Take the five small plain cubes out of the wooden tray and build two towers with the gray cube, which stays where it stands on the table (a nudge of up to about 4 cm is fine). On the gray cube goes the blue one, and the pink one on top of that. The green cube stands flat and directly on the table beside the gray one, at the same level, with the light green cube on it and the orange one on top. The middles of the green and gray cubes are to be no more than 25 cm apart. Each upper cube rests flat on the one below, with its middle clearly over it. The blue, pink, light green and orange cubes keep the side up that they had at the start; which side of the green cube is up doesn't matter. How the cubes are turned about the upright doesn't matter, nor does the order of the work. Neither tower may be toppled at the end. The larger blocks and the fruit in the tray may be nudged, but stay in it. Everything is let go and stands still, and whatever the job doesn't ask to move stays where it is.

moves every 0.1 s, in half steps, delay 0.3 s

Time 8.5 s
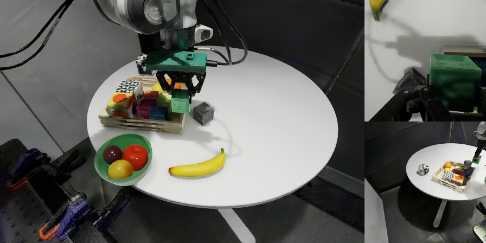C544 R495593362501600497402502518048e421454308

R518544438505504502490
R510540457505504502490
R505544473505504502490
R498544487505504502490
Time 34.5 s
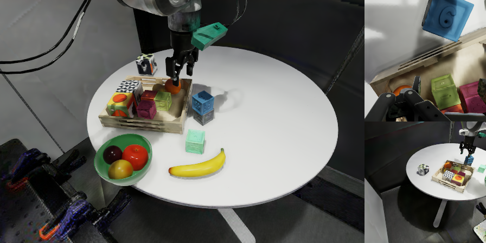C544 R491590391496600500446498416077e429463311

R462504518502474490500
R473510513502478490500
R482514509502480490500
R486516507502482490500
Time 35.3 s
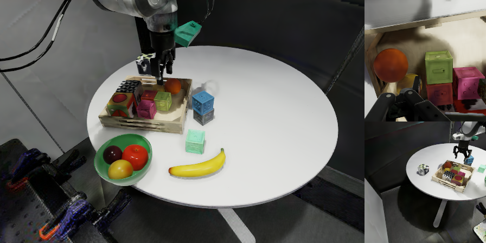C544 R477592396496600499468498405077e426462313

R494518514503488492500
R495520513503488492500
R499518512503492492500
R504516509503494492500
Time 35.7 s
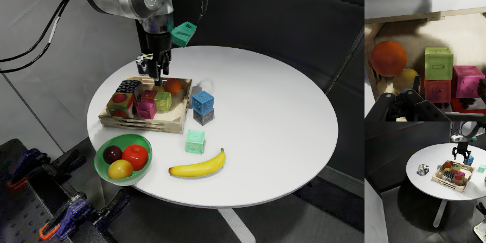C544 R474593397497600499473498404077e426462314

R507516510503496492500
R509514509503496492500
R509514509503496492500
R509514509503496492500
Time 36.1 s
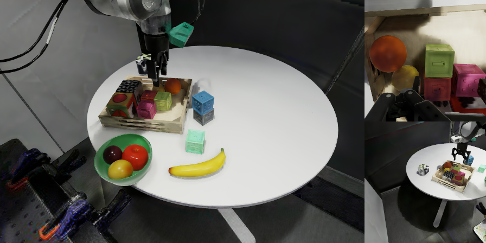C544 R473594397497600499475498403077e425462314

R506512508502498495500
R504510505
R504504503
R504500500
R504498500
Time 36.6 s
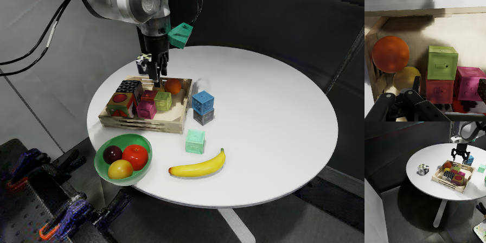C544 R474596398499600500478500403077e426462314

R504498500
R502496499
hold
hold
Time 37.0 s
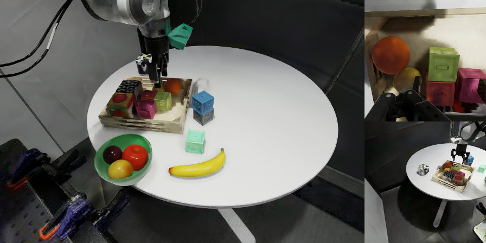C544 R474596398500600500477500403077e426463315

hold
hold
hold
hold
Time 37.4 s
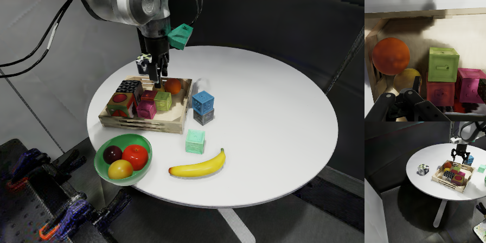C544 R475596398500600500477500403077e426464315

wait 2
R506528504500498500500
R512556507500494500500
R512558510
R511580513
R509594513
R506578513
R506578513
R507578514
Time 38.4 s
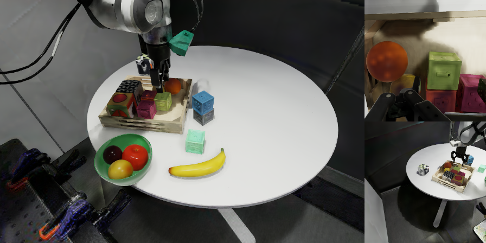C544 R475605398500600499478499402077e428468318

R507566514
R506556513
R503538512502500499460
R500524509502500499460
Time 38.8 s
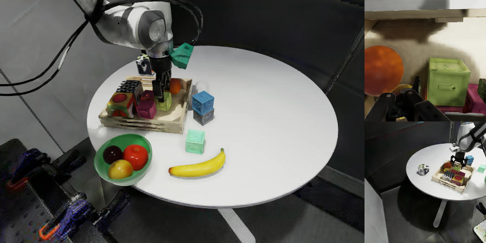C544 R475614398500600499479499402077e430473320

R499514507502500499460
R496510506502500499460
R497506504503500501460
R495506503503502501460
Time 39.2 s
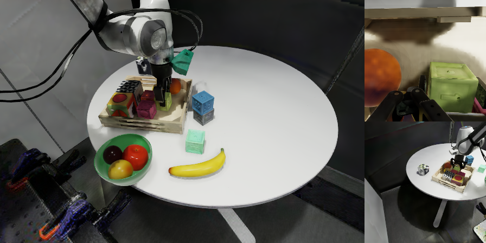C544 R475617398500600499479499402055e431476322

R492472497503502501460
R490436494503502501460
R489396492503504501490
R485364487501508502490
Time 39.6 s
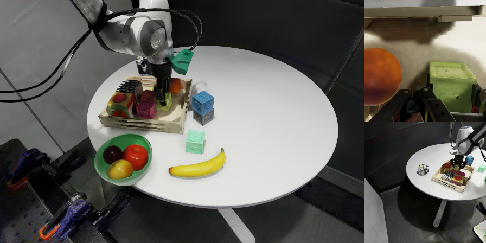C544 R476616399501600499479500402048e430474321

R485364478498524505490
R488378470499538507490
R493402454500548509490
R498424441500554509490
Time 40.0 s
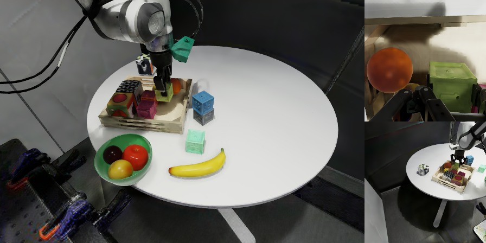C544 R478602400504600501476501403048e427468318

R507446423500556509490
R512458412500556509490
R514474406500556509490
R515482404500558509490
